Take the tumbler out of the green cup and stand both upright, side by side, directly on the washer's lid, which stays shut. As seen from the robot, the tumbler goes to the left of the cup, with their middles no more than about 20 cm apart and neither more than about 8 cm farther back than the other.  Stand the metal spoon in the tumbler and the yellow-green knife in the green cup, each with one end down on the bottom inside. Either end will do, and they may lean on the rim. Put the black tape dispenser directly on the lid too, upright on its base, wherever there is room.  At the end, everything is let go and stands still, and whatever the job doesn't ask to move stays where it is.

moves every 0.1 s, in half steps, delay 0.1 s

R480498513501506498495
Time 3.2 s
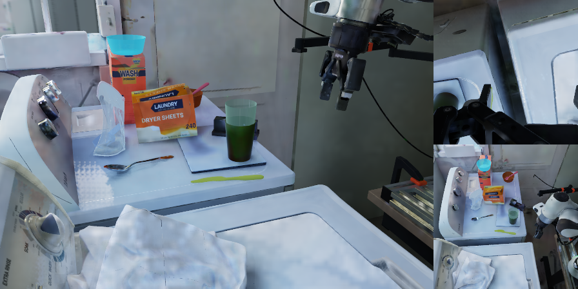C523 R559563450482598492510493401085e687472442

R458496523502514494495
R414490550505528489487
R375484569506540485491
R343484587510550480483
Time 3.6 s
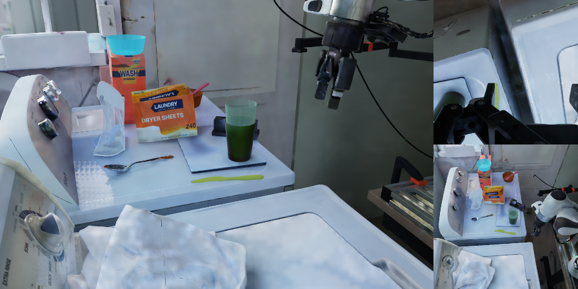C523 R555562453483598494502494400074e681470441

R325488597509554476490
R323492598508554473482
R325492597508554473490
R346492584507548475485
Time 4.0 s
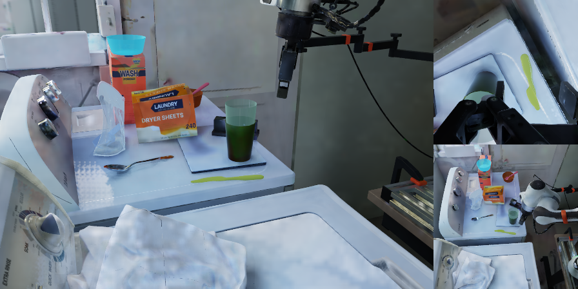C523 R533559465490600502477499403055e654465439

R364490572506542479494
R397490553505532483492
R424488540501524488500
R453488524500516492500
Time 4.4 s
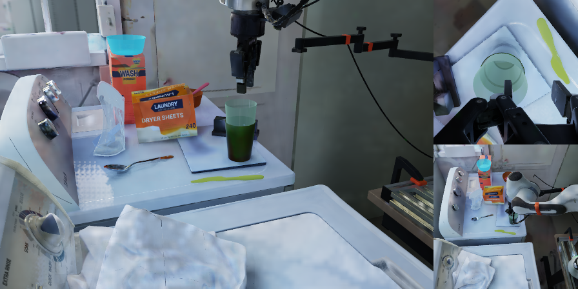C523 R514559476501600507458506409042e628468437

R475488514499510496500
R490488505499506496500
R496488501497504497500
R498490499497504497500
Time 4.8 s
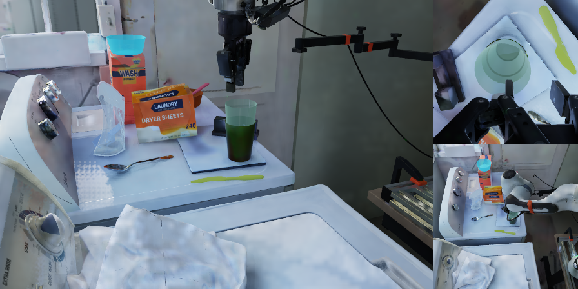C523 R511559477502600508456508411042e622470437

R498490499
R498494501
hold
hold
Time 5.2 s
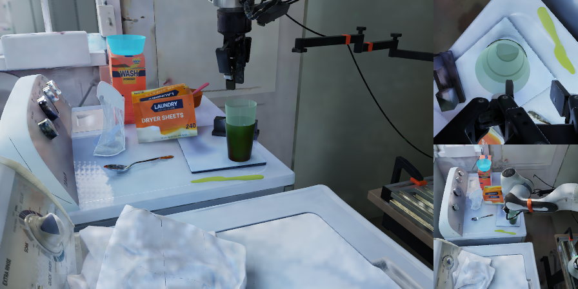C523 R511558477503600506455507411042e622471437

hold
hold
hold
hold
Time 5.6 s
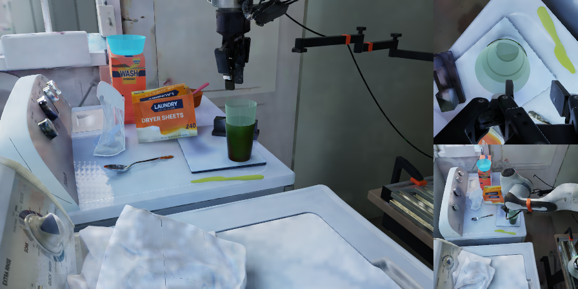C523 R511558477504600506454507411042e621471437

hold
R502518501
R504538501
R503562503
R503580503
R499586504
R499584504500500506500
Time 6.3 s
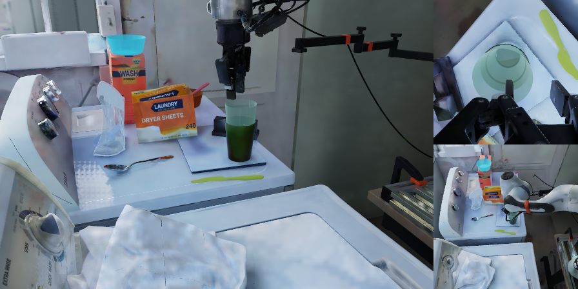C523 R512567478506600506454508412042e619472437

R497568503502498507500
R498552501502498507500
R496530501502498507500
R496516499500498506500
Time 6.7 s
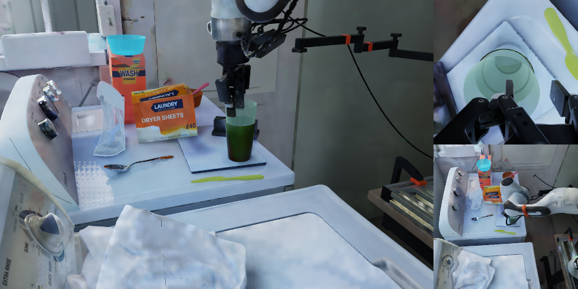C523 R512575478507600506454508412042e616473437

R496508499500498506500
R496506499500498506500
R496506499500498506500
R496506499500498506500
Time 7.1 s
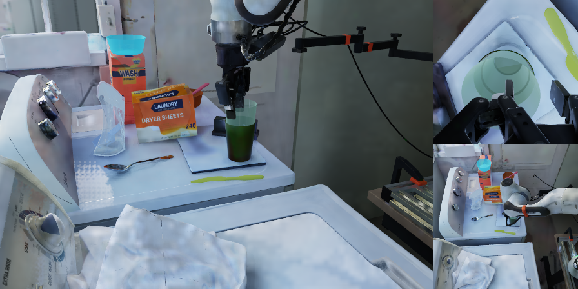C523 R512576478506600506453508412042e616473437

R498506499500498506500
hold
R505500497
R505496497
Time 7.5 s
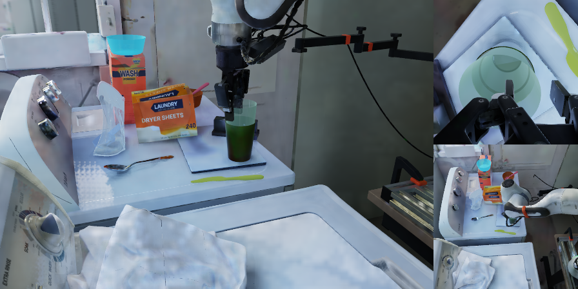C523 R511577478504600506453508412042e616473437

R505492497
R503492497
R503496497
hold
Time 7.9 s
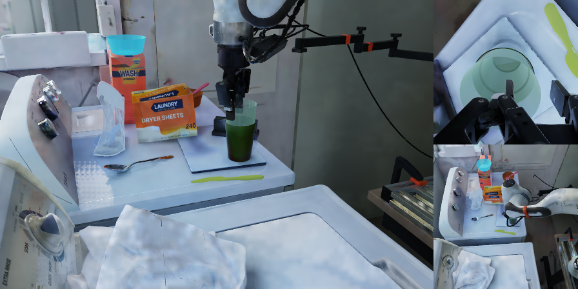C523 R511576478503600506454507412042e617473437

hold
hold
hold
hold
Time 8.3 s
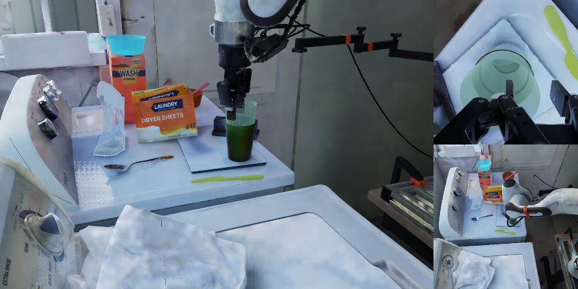C523 R512576478503600506454507411042e618472437

hold
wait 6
R497500503500500500460
R498500501500500500460
R498500501500500500462
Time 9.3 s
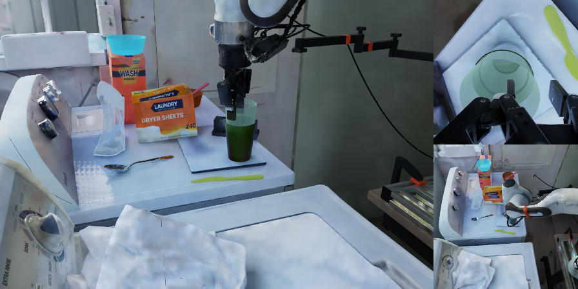C523 R512576478503600506454507412035e618472437

R498500501500500500471
R498500501500500500479
R498500501500500500488
R498498501
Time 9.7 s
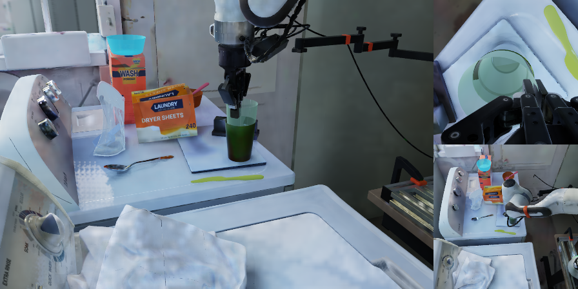C523 R512576478503600506454507412004e618472437

hold
R498486501
R498472501
R498446499
R502422499
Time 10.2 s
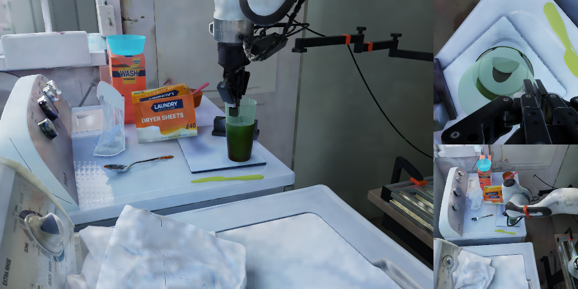C523 R510575478502600506454506412004e618472437

R509388497
R516362496
R520358497
R523364500502500494497
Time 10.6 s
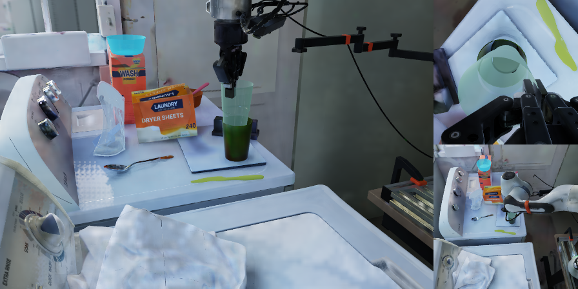C523 R508561478501600505454505411004e620471437

R524398503502500492497
R522426504504500493497
R519460506504500493497
R519480506504500493497
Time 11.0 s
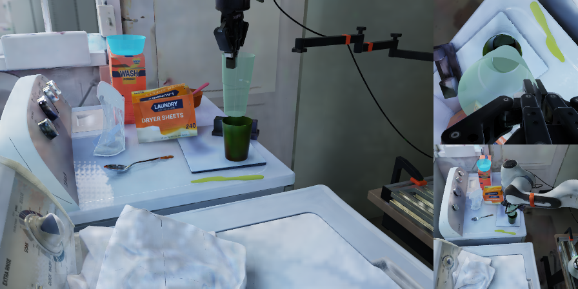C523 R509546477500600505454504411004e623470437

R522490504503500490497
R522494504503500490497
R520492504502500492497
R517492505504500493497
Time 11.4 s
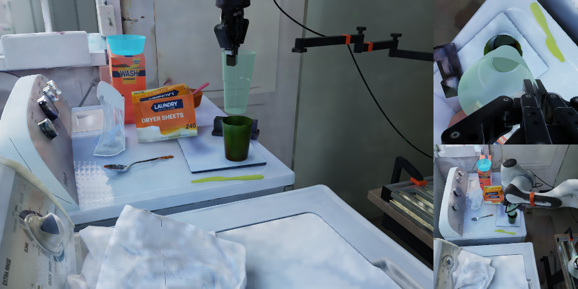C523 R509545477501600505454505411004e623470437

R513492504504500495497
R510494503
R506498500
hold
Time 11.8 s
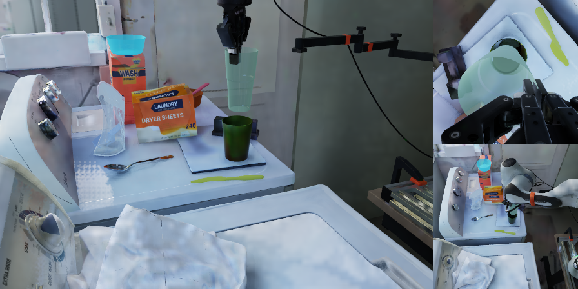C523 R511544478503600506455507411004e623470437

hold
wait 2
R501478496
R502456494
R513434456
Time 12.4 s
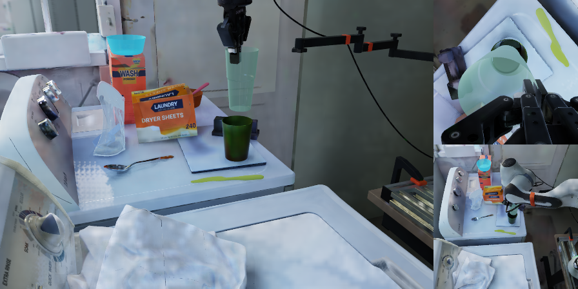C523 R511543478504600506455508411004e624470437

R521424421
R532454376
R540488349
R549526335
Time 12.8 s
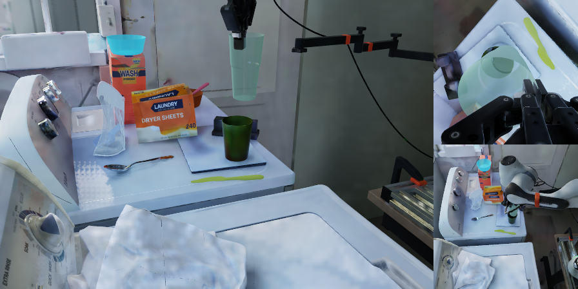C523 R513534466504600507455507411004e628468435

R555550335
R554558337
R551560342
R548558343500502506497
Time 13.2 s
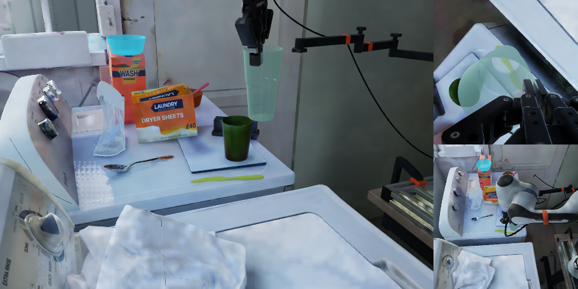C523 R521540437507600507455509411004e636466433

R546558345500502508497
R546556345498502508497
R544556344498502508497
R542554344498502508497
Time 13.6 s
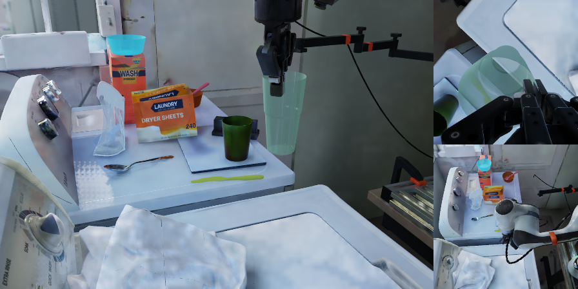C523 R527546416507599508455510411004e641465431

R541554339496502507497
R542554337496502507497
R540556337494504507497
R536558344493504504497
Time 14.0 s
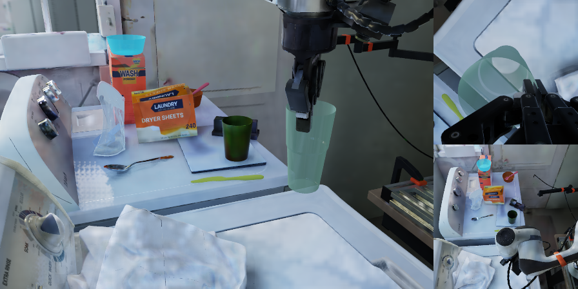C523 R535553392505599510456511411004e642465428

R529562352493504504497
R518570382493504502497
R509576407493504502497
R501584442492506500497
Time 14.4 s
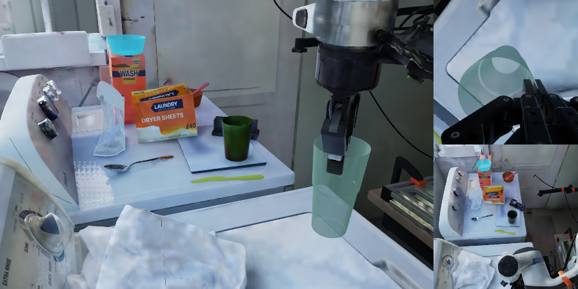C523 R541561371503599510456510411004e640466424

R495586467492506500497
R493574481492506500497
R494560486491504502497
R493546488491504502497
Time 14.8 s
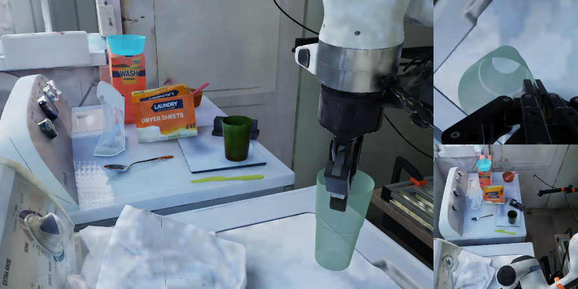C523 R541572367504599510456511411004e636467421

R495538488493504502497
R495534488493504502497
R495534488493504502497
R495528490493504502497
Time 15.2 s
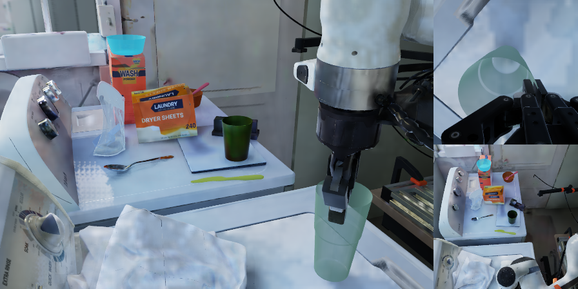C523 R541576367504599509456510411004e634467420

R495522490493504502497
R493516489493504502497
R493512489493504502497
R493512489493504502497
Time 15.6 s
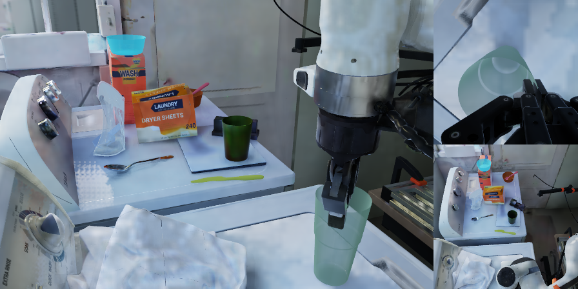C523 R541577367504599509456510411004e634467420

R497512491493504502497
R498512493
R501514496
R503514497
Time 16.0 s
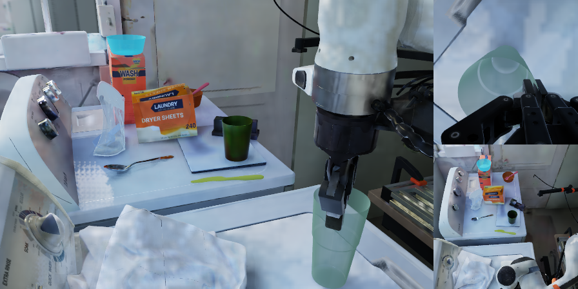C523 R540577366503600507454508411004e634467420

R503514497
R503514497
R505512497498500499516
R505508497498500499516
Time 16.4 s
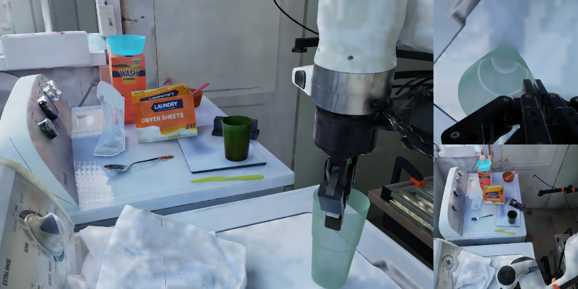C523 R540577366503600507454507412005e634467420

R504506499500500500529
R502498501501498498521
R501490498500498500512
R501486498
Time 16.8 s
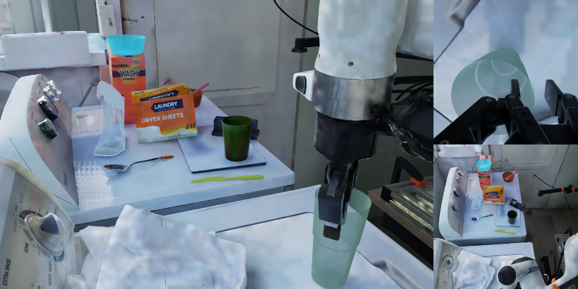C523 R541579366503600506454507412033e634467420

R501464498
R501442498
R499400512
R500364529
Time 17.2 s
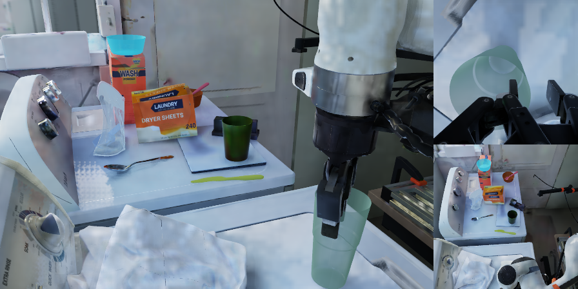C523 R539577365502600505454506412034e634467421

R491380581
R482412624504498495500
R473456661504496493500
R471486675504496493500
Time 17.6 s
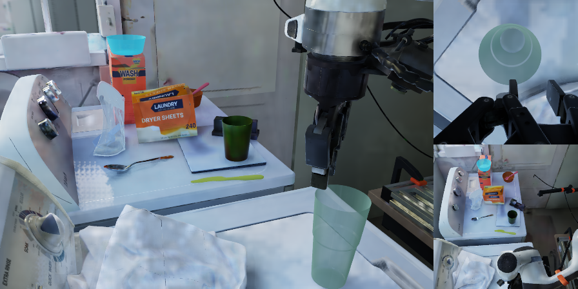C523 R534562378501600505452505412034e639466425

R473504678504494493500
R475508676506494493500
R472504671506494495500
R469502670505492497500
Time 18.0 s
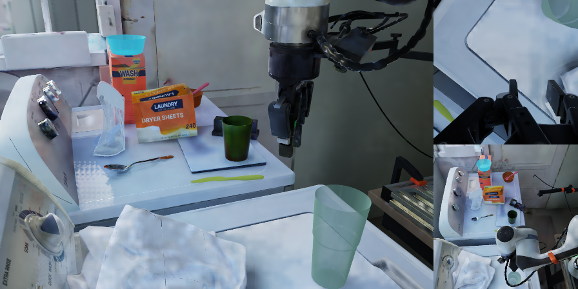C523 R529564402504600505451506413034e639466428

R463504668504492499505
R458508669506492500505
R455512668506492500505
R453512667507492498500
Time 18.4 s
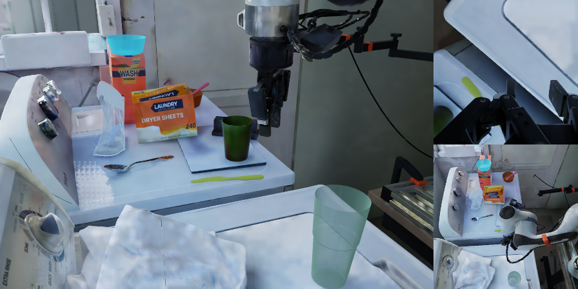C523 R524566430504600505451507413039e636466432

R446510668507492498500
R444508669507492498500
R441506664507492498500
R443506656505492497500
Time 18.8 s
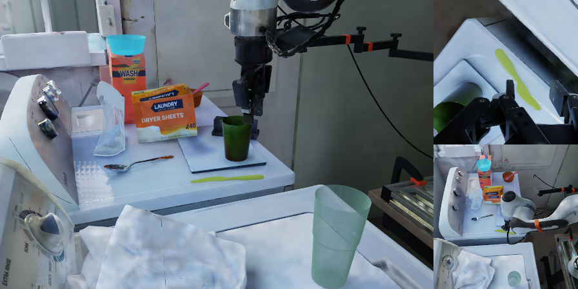C523 R519568452504600507452508413040e631467434

R446504632503494497500
R451504611503494497500
R460500580501494496500
R467496557501494496500
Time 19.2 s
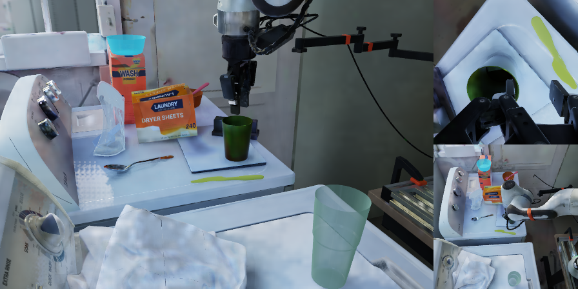C523 R513571473504600508452509413040e622470436

R476492531501494498500
R485490516501494498500
R490488505501494498500
R493486504499494498500
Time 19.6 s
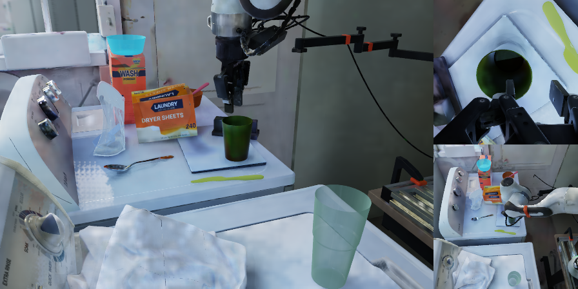C523 R510572478504600509452510413040e618472437

R494486505499494498500
R495486503499494498500
R499490504
R501494502
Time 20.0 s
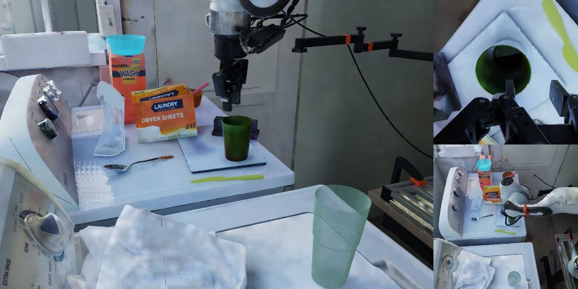C523 R509570478503600509454509412040e618472437

R504496501
R504498499
hold
hold
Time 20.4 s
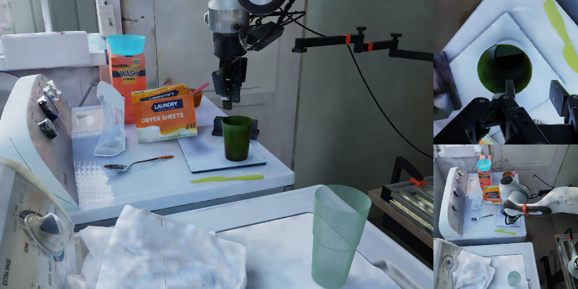C523 R509570478505600509455510411040e617473437

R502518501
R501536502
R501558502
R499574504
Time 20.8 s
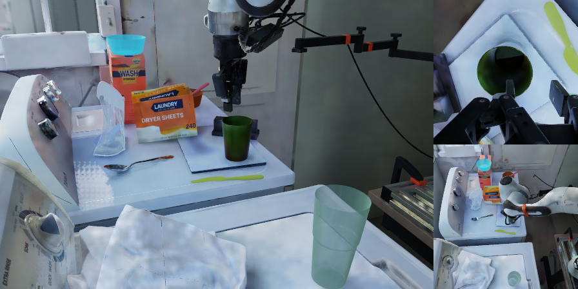C523 R510572478506599508455510411040e616473437

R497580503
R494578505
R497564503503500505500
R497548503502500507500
